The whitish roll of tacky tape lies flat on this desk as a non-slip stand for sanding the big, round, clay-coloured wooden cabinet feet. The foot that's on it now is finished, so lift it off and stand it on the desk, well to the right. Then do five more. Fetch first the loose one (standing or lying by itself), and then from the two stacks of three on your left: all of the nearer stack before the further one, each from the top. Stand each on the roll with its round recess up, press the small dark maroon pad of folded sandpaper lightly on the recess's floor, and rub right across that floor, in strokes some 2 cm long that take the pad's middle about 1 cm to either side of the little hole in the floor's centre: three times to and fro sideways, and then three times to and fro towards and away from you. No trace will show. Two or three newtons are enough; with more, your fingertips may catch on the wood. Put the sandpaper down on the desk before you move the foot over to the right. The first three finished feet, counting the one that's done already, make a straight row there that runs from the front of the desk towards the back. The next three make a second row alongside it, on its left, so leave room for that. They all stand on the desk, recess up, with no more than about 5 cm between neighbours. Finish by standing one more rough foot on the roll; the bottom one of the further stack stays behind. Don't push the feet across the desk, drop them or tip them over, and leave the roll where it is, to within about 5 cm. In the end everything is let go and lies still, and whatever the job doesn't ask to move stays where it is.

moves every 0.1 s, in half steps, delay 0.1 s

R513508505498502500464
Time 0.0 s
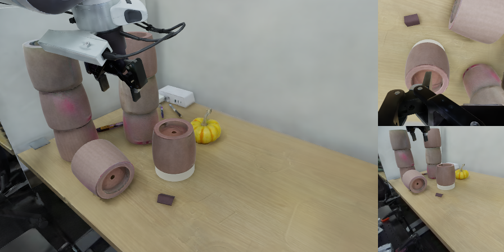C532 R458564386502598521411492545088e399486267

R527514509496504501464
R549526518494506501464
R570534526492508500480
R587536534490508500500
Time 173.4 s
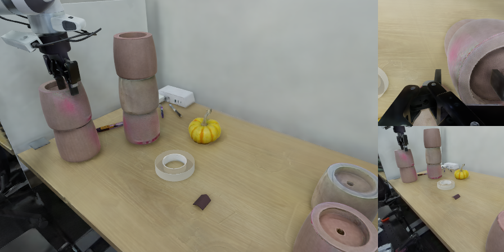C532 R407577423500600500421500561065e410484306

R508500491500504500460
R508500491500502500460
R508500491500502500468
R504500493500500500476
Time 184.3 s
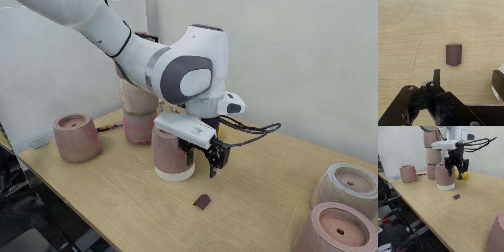C532 R506612372498600497421500562068e430486307

R511594496497494504500
R509584498497494504500
R506576499499494504500
R506570499499494504500
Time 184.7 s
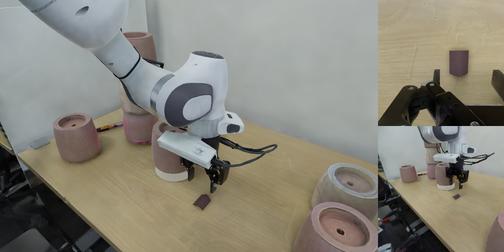C532 R507624371498600495421501561068e436489313

R504560501499496504500
R504556501499496504500
R504552501501496504500
R504550503501496504500
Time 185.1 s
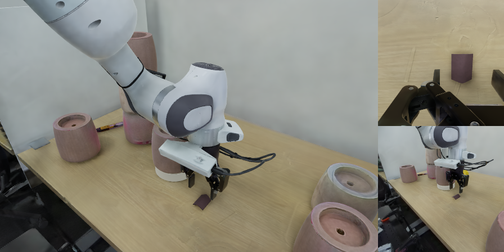C532 R508630371498600494421502561068e438490316

R502550502501496504500
R502548502501496506500
R502548502501496506500
R501546504501496504500
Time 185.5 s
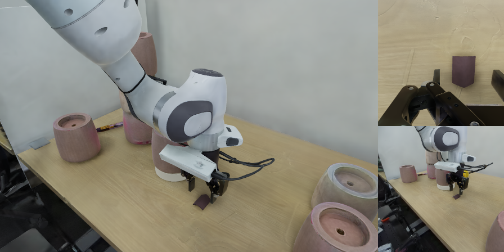C532 R508633371498600493421502561068e440492317

R503544505503496505500
R503538505503498505500
R503532505503498505500
R504528503501498504500
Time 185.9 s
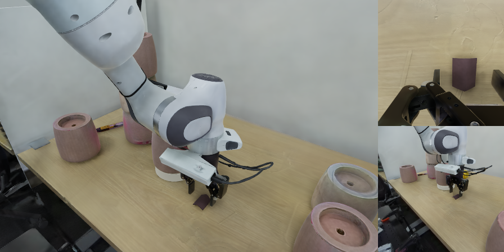C532 R508635371498600494420502561068e441492319

R504526503501496504500
R504526503501496504500
R504526503501496504500
R504524503
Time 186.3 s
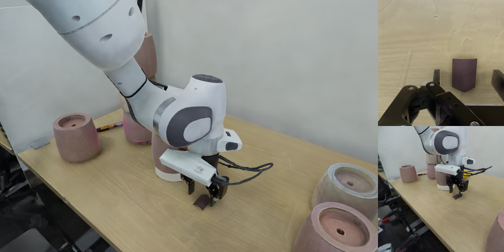C532 R507636371497600494420502560068e441493319

R505518503
R505510503
R504502503
R502496502
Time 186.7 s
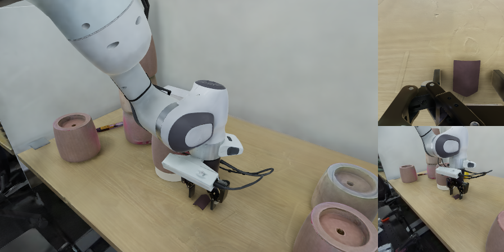C532 R508639371496600494419500559068e443494321

R498494500
R496494499
R496494497
R496494497
R496494497
R496494497
R496494497
R496494497
R496494497
R496494497
R495496497
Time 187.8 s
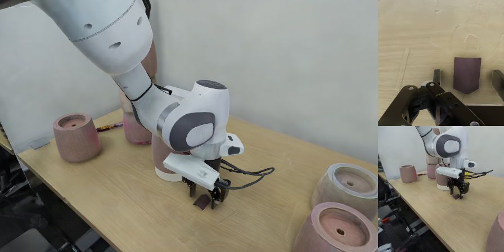C532 R508639372496600494419500559068e443495321

R495498495
R495500495
R495500495
R495500495
